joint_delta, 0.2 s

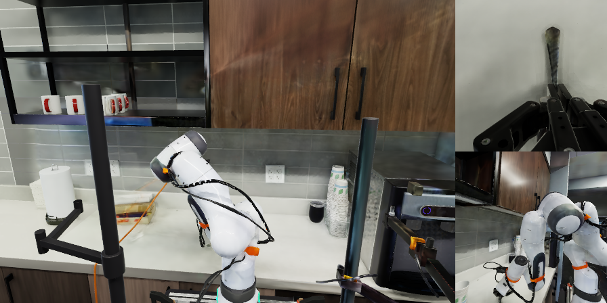R joints 72 46 -53 -150 -25 204 -76, 483 104 19, 48 -16 -86, -64 -73 -22, 7. Camera -768 -43 827, 96 10 -26, 10 -99 0

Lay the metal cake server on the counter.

R503497498496499500493493
